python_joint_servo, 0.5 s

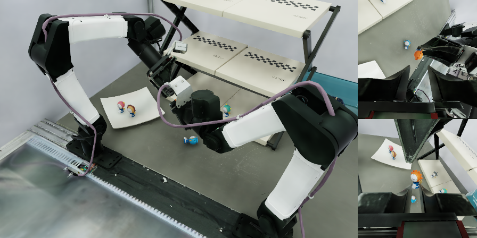R joints 70 85 34 39 15 -20, 196 72 154, 56 80 -21, 81 -47 36, 21. L joints -14 76 66 -61 47 13, 208 134 196, 4 -76 -65, -57 -54 61, 51. Camera -395 -261 700, 65 38 -65, 51 -86 0
right.servo_j([1.230, 1.477, 0.593, 0.685, 0.261, -0.342])
right.gripper.move(0.021)
left.servo_j([-0.241, 1.328, 1.148, -1.058, 0.818, 0.224])
left.gripper.move(0.051)

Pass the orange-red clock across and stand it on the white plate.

right.servo_j([1.232, 1.478, 0.593, 0.682, 0.261, -0.342])
right.gripper.move(0.005)
left.servo_j([-0.289, 1.384, 1.101, -0.958, 0.864, 0.235])
left.gripper.move(0.052)
